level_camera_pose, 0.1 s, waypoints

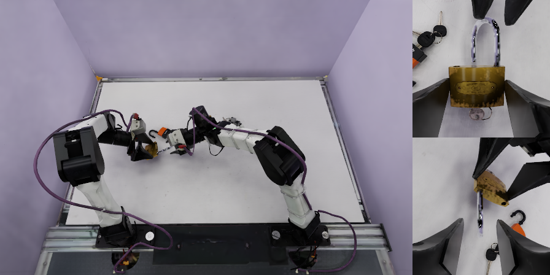R -152 847 465, -90 38 -20, -37 -44 82, 43. L -236 874 474, 88 46 9, 17 -15 -97, 67. Camera 953, -1 86 51, 100 2 0
R462712366410538480463456582043 L441718369588546509517485403067

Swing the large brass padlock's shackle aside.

R458714366410538480463457582044 L441718369588547509518485403025
